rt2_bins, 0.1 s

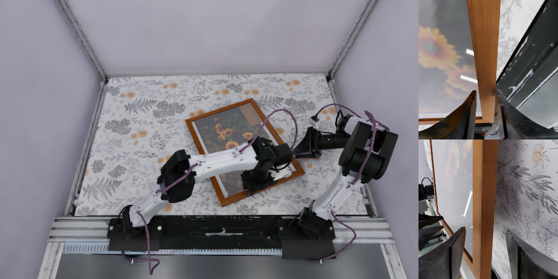R 276 -301 74, 19 83 -52, 12 -55 -83, 50. L 119 -106 92, -12 -11 -99, -92 -35 15, 23. Camera -158 19 959, 49 2 -87, 1 -100 -2

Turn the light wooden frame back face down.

0 129 130 127 128 127 128 109 128 128 128 128 128 128 255
